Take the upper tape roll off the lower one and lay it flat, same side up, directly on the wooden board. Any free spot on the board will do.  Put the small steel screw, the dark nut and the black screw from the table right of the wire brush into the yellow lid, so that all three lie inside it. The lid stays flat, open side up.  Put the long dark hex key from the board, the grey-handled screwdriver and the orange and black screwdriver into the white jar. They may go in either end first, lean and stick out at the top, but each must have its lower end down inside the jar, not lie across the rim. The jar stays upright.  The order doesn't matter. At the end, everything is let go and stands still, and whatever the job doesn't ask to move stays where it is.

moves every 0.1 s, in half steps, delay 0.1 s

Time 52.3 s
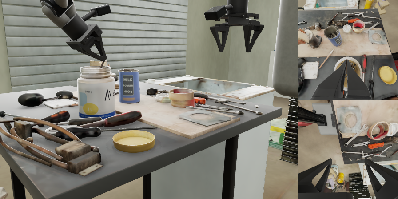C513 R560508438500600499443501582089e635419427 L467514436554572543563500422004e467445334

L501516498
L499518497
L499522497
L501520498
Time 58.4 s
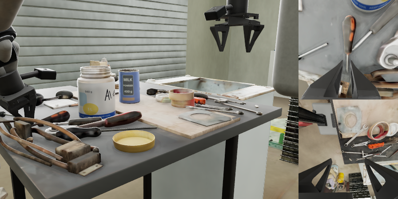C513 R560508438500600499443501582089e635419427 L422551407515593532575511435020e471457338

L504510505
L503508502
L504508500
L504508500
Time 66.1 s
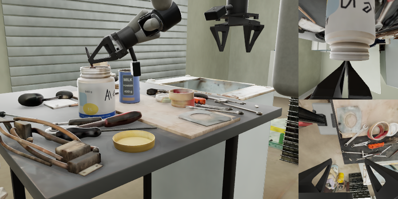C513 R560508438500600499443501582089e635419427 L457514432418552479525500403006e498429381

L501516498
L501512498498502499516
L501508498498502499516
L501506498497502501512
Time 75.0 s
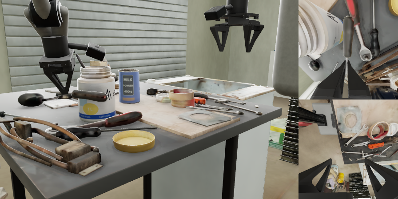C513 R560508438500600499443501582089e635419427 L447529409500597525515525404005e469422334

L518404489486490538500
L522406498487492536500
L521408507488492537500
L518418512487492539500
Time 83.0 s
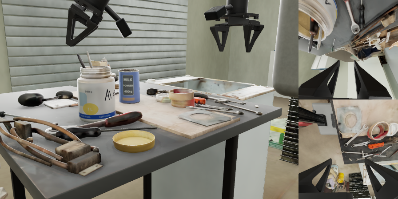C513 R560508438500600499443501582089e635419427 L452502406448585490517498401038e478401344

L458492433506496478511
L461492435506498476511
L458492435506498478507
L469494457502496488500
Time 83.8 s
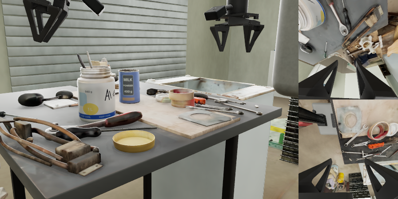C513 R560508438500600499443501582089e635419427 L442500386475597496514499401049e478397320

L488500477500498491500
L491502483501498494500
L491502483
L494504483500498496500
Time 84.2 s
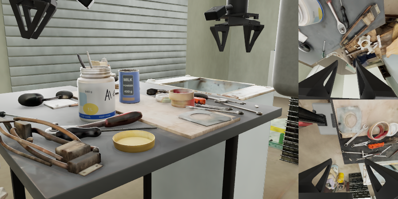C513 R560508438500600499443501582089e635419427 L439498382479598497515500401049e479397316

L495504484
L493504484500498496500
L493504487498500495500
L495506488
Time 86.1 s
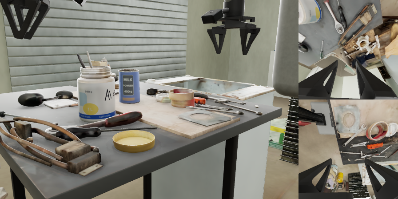C513 R557511442501600500441500581089e632423429 L437499379483598497515500401049e479397315

R406584546499482502500e427600532
R402588532496484503500e424604521
R413582520497486501500e428596510
R432568508496490500500e440578501
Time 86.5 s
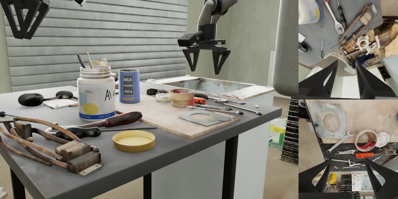C513 R540526453500600502433499575089e619440435 L437499379483598497515500401049e479397315

R456544496496494500500e460550498
R480518495e483522497
R494504499
hold
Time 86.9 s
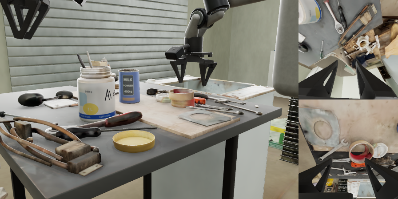C513 R533534453500600500431500572089e612449435 L437499379483598497515500401049e479397315

hold
hold
hold
R499510502500500500495
R499518502500500500495
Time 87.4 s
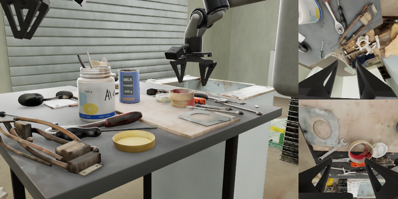C513 R533534454500600500431500572088e612450435 L437499379483598497515500401049e479397315

R497528501500500500490
R495532502500500500490
R495530502500500500490
R496526500500500500490
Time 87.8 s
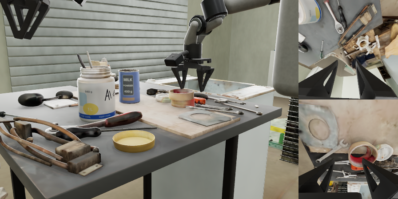C513 R533539454502600499431502572074e610453434 L437499379483598497515500401049e479397315

R496522503501500503490
R496520503501500503490
R499514502502500501490
R497506501502500501490
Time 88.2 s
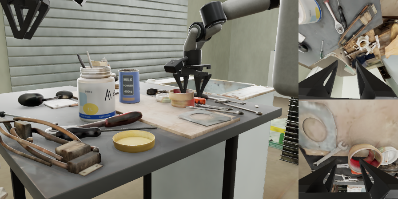C513 R533543454501600499431502572060e609455434 L437499379483598497515500401049e479397315

R495500502502498501490
R497500501502500501490
R499500502502500501490
R499500502502500501490
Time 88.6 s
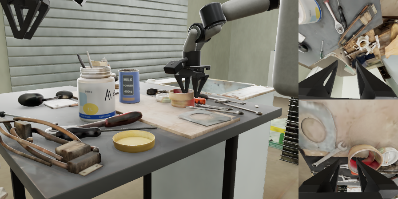C513 R532544454501600499431501572041e609456433 L437499379483598497515500401049e479397315

R500500500500500500490
R500500500500500500490
R499500502500500500490
R500500500500500500490
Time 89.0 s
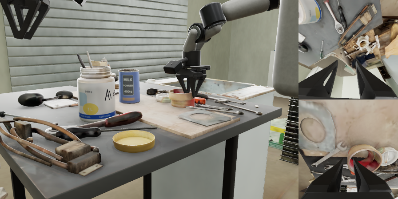C513 R532544454501600500431501572027e609456433 L437499379483598497515500401049e479397315

R500500500500500500490
R500500500500500500491
R500500500500500500493
R500500500500500500495
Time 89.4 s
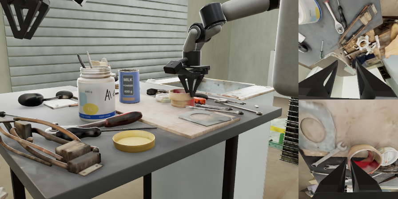C513 R532544454501600500431501572011e609456433 L437499379483598497515500401049e479397315

R500500500500500500495
hold
hold
hold
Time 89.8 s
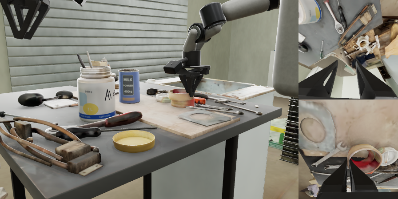C513 R532544454501600500431501572004e609455434 L437499379483598497515500401049e479397315

R500500500500500500505
R500486500
R500472500
R500476500
R504488505
R509500500
R508502498
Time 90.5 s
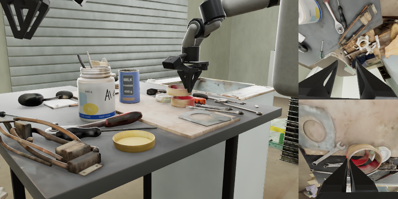C513 R531541454499600501430499571004e609454434 L437499379483598497515500401049e479397315

R508500498
R508500498
R507500499
hold
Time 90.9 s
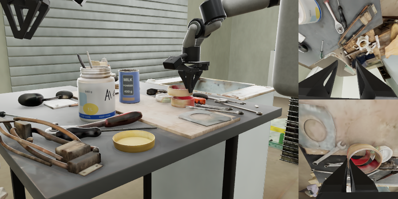C513 R531541454500600500430500572004e610454434 L437499379483598497515500401049e479397315

hold
hold
R488500484
R476500473
R457498453
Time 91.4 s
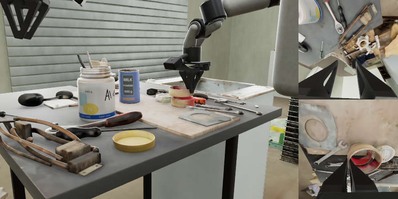C513 R532541453502600500431501573004e609454434 L437499379483598497515500401049e479397315

R442494444
R453494457
R454494460
R454494456
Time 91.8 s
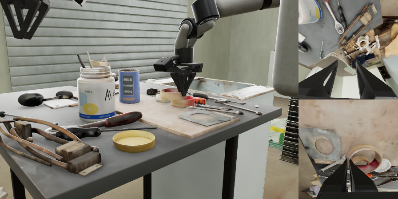C513 R524541443501600499431502572004e603457433 L437499379483598497515500401049e479397315

R459496459
R460510464
R466524474
R479540481
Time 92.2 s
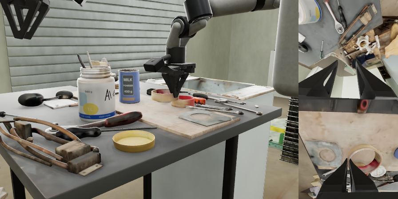C513 R517541436501600500431501572004e597460432 L437499379483598497515500401049e479397315

R486546481
R495536497
R495522502
R487508499
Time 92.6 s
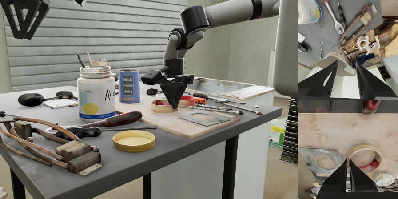C513 R517549434503600499432503573004e594464430 L437499379483598497515500401049e479397315

R487506499
R490506501
R492504502
R492502502503498504517
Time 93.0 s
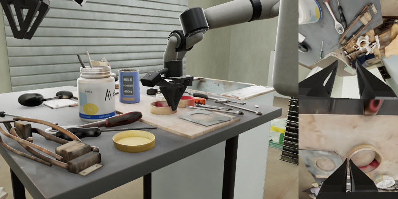C513 R516550433502600499431502572004e594465429 L437499379483598497515500401049e479397315

R492502502503498504517
R493502501501498503512
R495500502
R496500503
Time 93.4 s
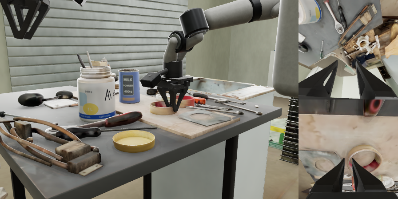C513 R516550433501600499431501572019e594465429 L437499379483598497515500401049e479397315

hold
hold
R500466500498494503500
R499434502493488508500
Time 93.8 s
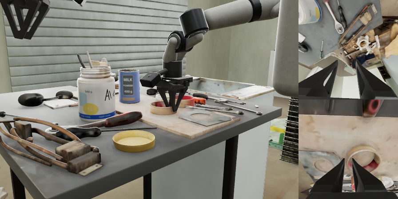C513 R515550433500600499430501571019e595464429 L437499379483598497515500401049e479397315

R500430504489476512500
R507448513486472513500
R517478507491482504500
R519496504
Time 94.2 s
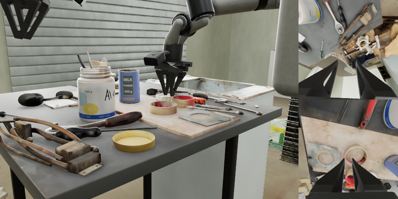C513 R514539434492599492420498560019e601459432 L437499379483598497515500401049e479397315

R506498497
R505498496
R505498496
R505498496
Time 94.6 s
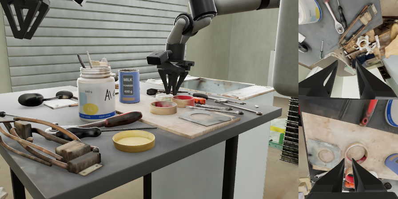C513 R515538435492599492419498559019e602458433 L437499379483598497515500401049e479397315

R502498497
hold
hold
hold
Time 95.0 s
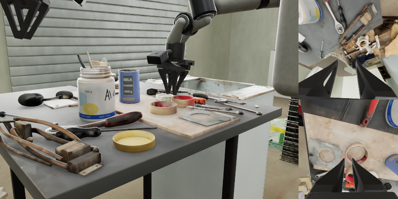C513 R515538434492599491419499559019e602458433 L437499379483598497515500401049e479397315

R501502510e504504500
R506504542501502503500e515508497
R517510588505504507500e528516495
R548522635511506504500e543522492
R585538651511506497500e553526486
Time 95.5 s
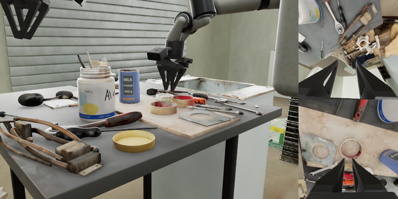C513 R515537445488599493419494558019e605460432 L437499379483598497515500401049e479397315

R615544647511504492500e556526486
R634544637511502488500e555522483
R641542613510500483500e550518484
R626536582507500483500e540512486
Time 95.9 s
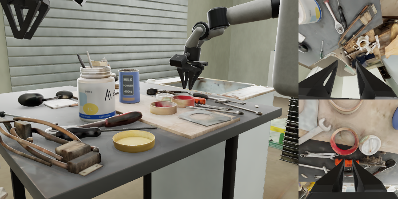C513 R535542474492600502419492559019e615463430 L437499379483598497515500401049e479397315

R583524544504500489500e526508490
R540516515e513506493
R512508502
R506504501
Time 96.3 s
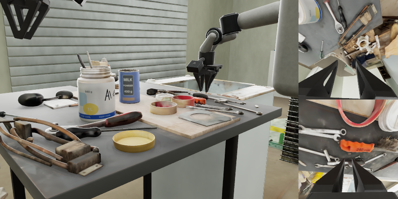C513 R549545483498600505419496559019e620465429 L437499379483598497515500401049e479397315

R506504501
R506504501
R503504502
R503504502
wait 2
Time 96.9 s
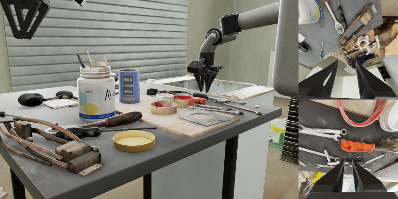C513 R549546483498600505419496559019e619465429 L437499379483598497515500401049e479397315

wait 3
R498512503
R496524507
R491530504
R485524503
R485518503
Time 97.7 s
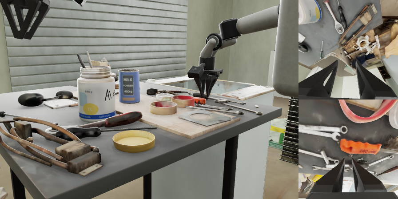C513 R550551484500600504419498559019e617467428 L437499379483598497515500401049e479397315

R491512504
R492510502
R492508502
R493508501
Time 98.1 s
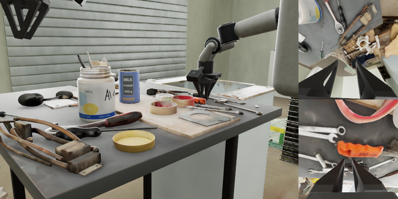C513 R549553484500600504419497559019e615468428 L437499379483598497515500401049e479397315

R493506501
R493506501
R494506499
R494506499
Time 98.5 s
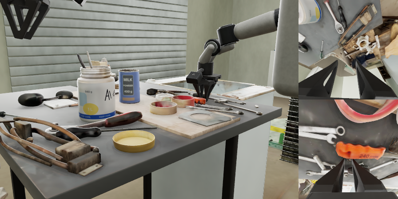C513 R549555484500600504419497559019e614469428 L437499379483598497515500401049e479397315

R494504499
R493504501
R495504502
R494504499
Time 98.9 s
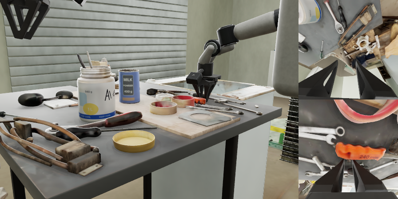C513 R549555484500600504419497559021e614469428 L437499379483598497515500401049e479397315

R496504500
R496504500
R496504500
R496504500
R496504500
R496502500
R496504500
R496504500
R496504500
R496504500
R496504500
R496506500
R496508500
R496508500
R496508500
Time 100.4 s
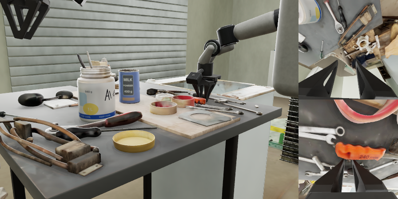C513 R549555484500600504419497558021e614469428 L437499379483598497515500401049e479397315

R496508500
R496508500
R496508500
R496508500
R496508500
R496508500
R496508500
R496508500
R496508500
R496508500
R496508500
R496506500
R496504500
R496504500
R496504500
R496504500501500503495
R497504498501500503495
R496504500501502503492
R497504498502502501493
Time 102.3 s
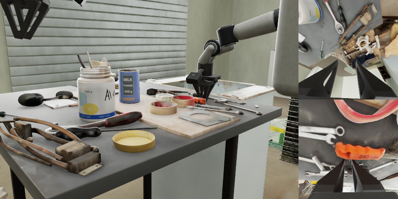C513 R549555484499600504419497558016e614469428 L437499379483598497515500401049e479397315

R497504498502500501494
R495504497501500503495
R497502498501500503495
R497504498500500500495
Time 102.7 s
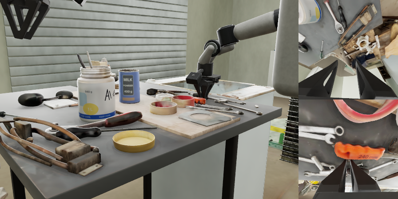C513 R549555485499600505419497558009e614469428 L437499379483598497515500401049e479397315

R497504496500500500495
R497502496499500502495
R497480496499500502506
R497462494
R499438497
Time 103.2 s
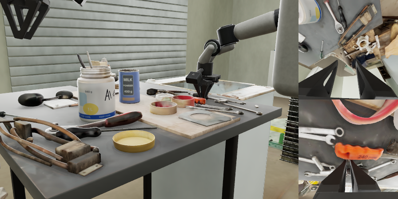C513 R548554484498600505419496558009e615468428 L437499379483598497515500401049e479397315

R508426502
R506446506
R503474506
R504496500
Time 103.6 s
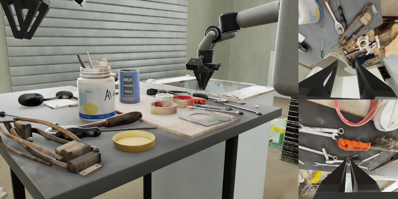C513 R547543484497600505419495558009e619465429 L437499379483598497515500401049e479397315

R505498498
R505498498
R503498499
hold
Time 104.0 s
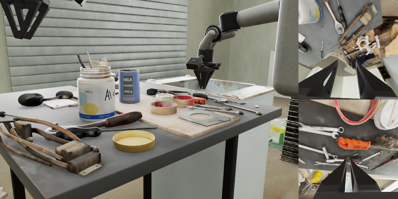C513 R548543485498600505419495558009e619464429 L437499379483598497515500401049e479397315

hold
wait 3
R489500491e497500501
R458502472496498507500e487502502
R412500444491494516500e470504504
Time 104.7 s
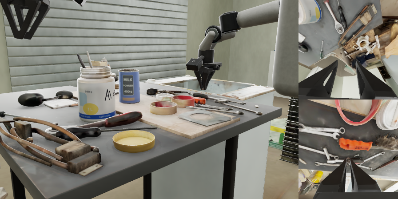C513 R548544483499600504419497559009e618464429 L437499379483598497515500401049e479397315

R363492417489490524500e452504508
R334484391489486528500e437500510
R324476365486484529500e426496509
R326468345484482528500e417490509
